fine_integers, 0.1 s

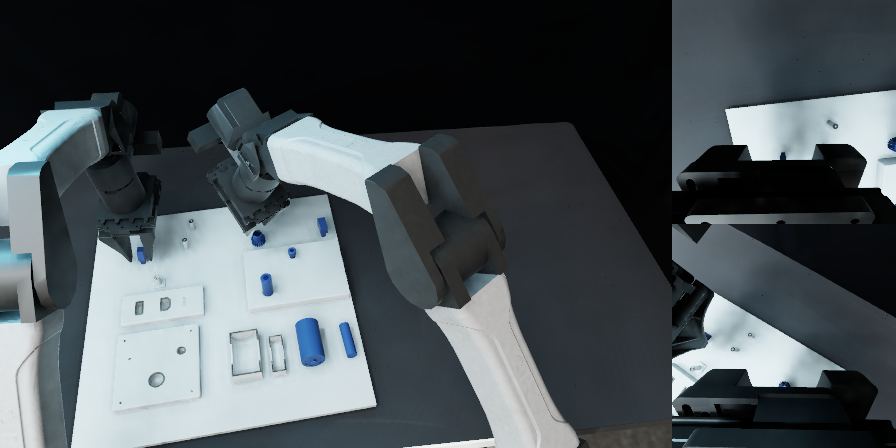R 459 39 47, 45 28 -85, 54 -84 0, 30. L 442 220 29, 15 -1 -99, -7 -100 0, 28. Camera -115 0 707, 64 -10 -76, -15 -99 0
45909,3948,4697,-27698,-8053,-7923,3029,44160,22004,2913,31293,-1172,2360,2814

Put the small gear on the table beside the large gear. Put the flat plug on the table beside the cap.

45769,3813,3533,-27766,-8072,-7774,2999,44831,21923,2930,31258,-1034,2826,2818
